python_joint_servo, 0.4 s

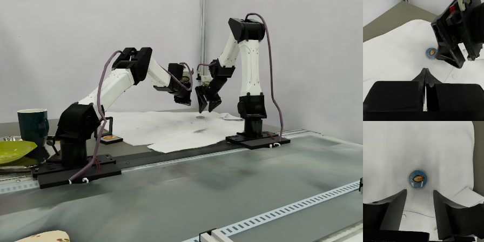R joints -15 100 54 0 -13 -12, 421 -390 51, 72 4 -70, 5 -100 0, 54. L joints -56 152 125 11 -1 -1, 413 -291 91, 56 -79 -26, -81 -58 1, 0. Camera -767 438 273, 85 -50 -19, -50 -86 1
right.servo_j([-0.266, 1.751, 0.950, 0.006, -0.230, -0.216])
right.gripper.move(0.054)
left.servo_j([-0.976, 2.654, 2.184, 0.197, -0.018, -0.016])
left.gripper.move(0.000)

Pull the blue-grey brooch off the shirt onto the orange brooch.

right.servo_j([-0.263, 1.746, 0.971, 0.028, -0.260, -0.231])
left.servo_j([-0.986, 2.700, 2.199, 0.165, -0.017, -0.006])
